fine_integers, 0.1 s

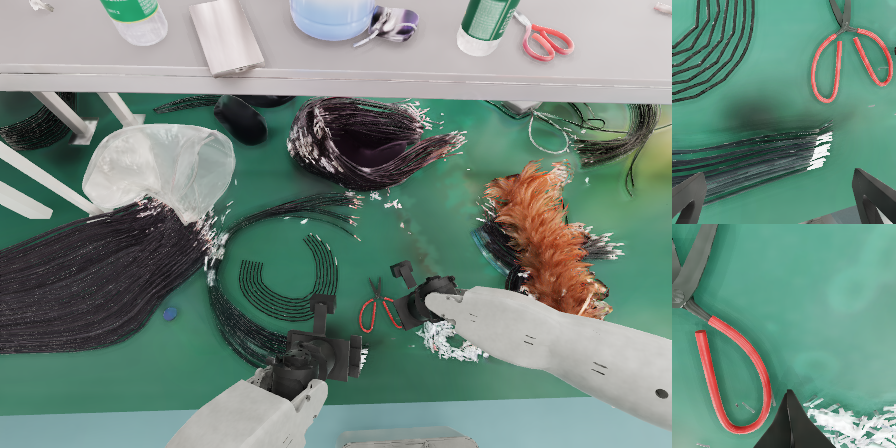R 551 84 16, 4 1 -100, 34 -94 0, 0. L 479 277 114, 27 -27 -93, -16 -96 23, 89. Base. Camera 450 294 758, 41 -5 -91, -4 -100 4
55090,8421,1565,-30863,-5450,-708,0,47941,27673,11377,28491,-1898,4249,8916,0,0,0

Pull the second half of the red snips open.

55076,8427,1251,-30882,-5434,-723,0,47957,27683,11393,28482,-1903,4276,8999,-8,-3,-4
